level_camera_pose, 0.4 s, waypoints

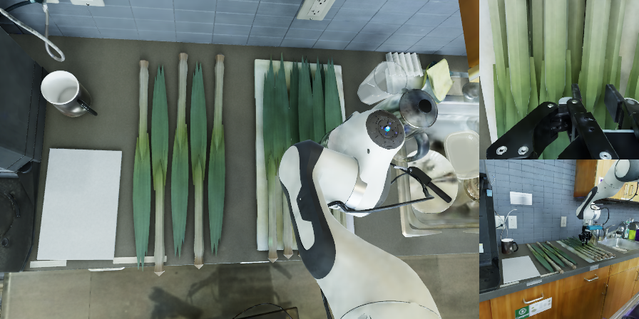R 299 816 144, -1 100 1, -100 -1 -1, 31. Camera 998, 14 97 18, 99 -14 0
R575704286499600501400499499031

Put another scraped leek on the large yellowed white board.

R574694286500600501400500499032
